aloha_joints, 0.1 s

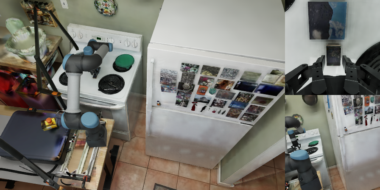R joints -99 -42 66 -293 90 181, -44 585 47, 0 -1 -100, 99 -17 0, 38. Camera 326 -713 1481, 4 58 -81, 100 -6 0
[-1.727, -0.733, 1.150, -5.119, 1.570, 3.156, 0.44]

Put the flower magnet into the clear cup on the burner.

[-1.726, -0.744, 1.134, -5.101, 1.572, 3.157, 0.26]
